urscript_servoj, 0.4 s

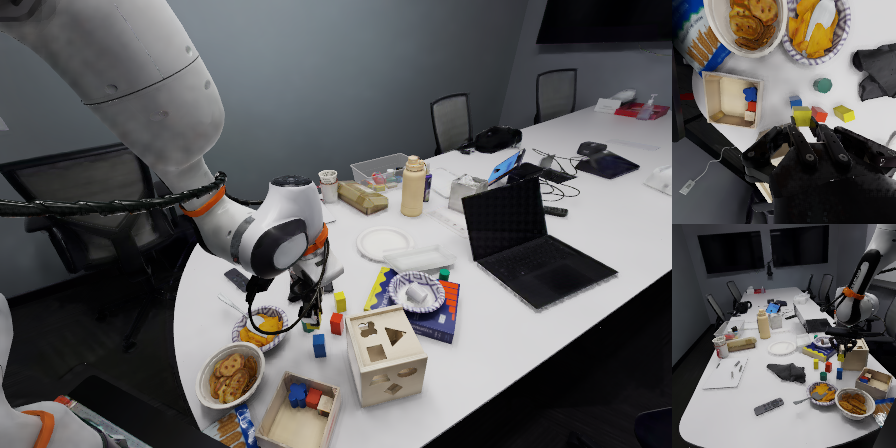R joints -29 12 9 -151 -8 163 62, 402 -140 149, 1 0 -100, 97 23 0, 30. Camera 33 -380 683, 76 35 -55, 38 -92 -7
servoj([-0.5144, 0.2060, 0.1553, -2.6366, -0.1418, 2.8528, 1.0903])
rq_move(169)

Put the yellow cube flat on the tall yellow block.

servoj([-0.4614, 0.3487, 0.1712, -2.3507, -0.1523, 2.6994, 0.8948])
rq_move(255)
